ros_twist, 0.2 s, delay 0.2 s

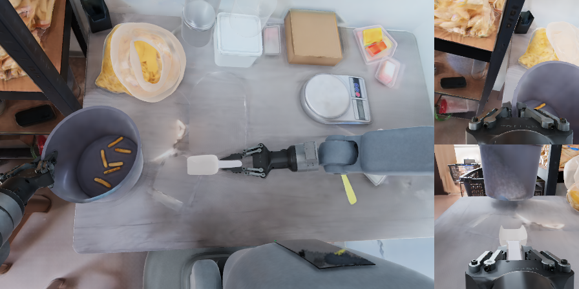R 305 41 24, 0 92 -38, 100 0 0, 24. L 306 432 160, 63 -14 -76, 8 -97 24, 10. Camera 153 204 854, 24 -17 -96, -4 -99 16

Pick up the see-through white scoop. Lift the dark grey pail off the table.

right_twist: {linear: {x: 0.000, y: 0.000, z: 0.000}, angular: {x: 0.00, y: 0.00, z: 0.00}}
right_gripper: {position: 0.000}
left_twist: {linear: {x: 0.003, y: -0.042, z: -0.053}, angular: {x: -0.02, y: -0.03, z: -0.03}}
left_gripper: {position: 0.000}
